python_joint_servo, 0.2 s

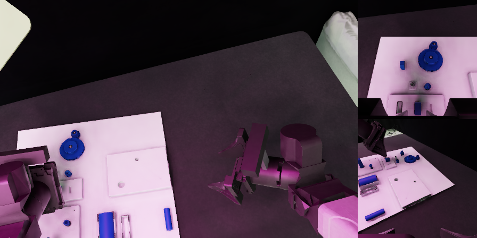R joints -4 79 38 2 -49 -32, 335 -159 108, 56 72 -42, 79 -61 0, 73. L joints -6 99 58 -6 2 3, 421 206 59, 68 -10 -73, -15 -99 -1, 30. Camera 158 -2 769, 44 -15 -89, -32 -95 1
right.servo_j([-0.066, 1.377, 0.668, 0.027, -0.856, -0.555])
right.gripper.move(0.073)
left.servo_j([-0.097, 1.731, 1.021, -0.101, 0.028, 0.046])
left.gripper.move(0.030)

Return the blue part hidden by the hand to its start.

right.gripper.move(0.074)
left.servo_j([-0.089, 1.741, 1.032, -0.125, 0.047, 0.050])
left.gripper.move(0.029)
